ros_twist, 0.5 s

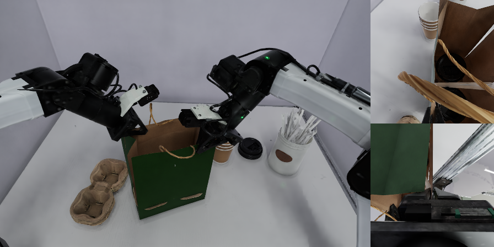R 240 -28 259, -26 59 -76, -91 -41 -1, 3. L 293 120 264, 32 -60 -73, -87 -49 1, 3. Camera -149 14 676, 75 -1 -66, 2 -100 3

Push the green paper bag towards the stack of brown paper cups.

right_twist: {linear: {x: 0.001, y: 0.001, z: 0.001}, angular: {x: 0.01, y: -0.01, z: 0.01}}
right_gripper: {position: 0.001}
left_twist: {linear: {x: 0.001, y: 0.001, z: 0.000}, angular: {x: 0.00, y: 0.00, z: 0.00}}
left_gripper: {position: 0.001}
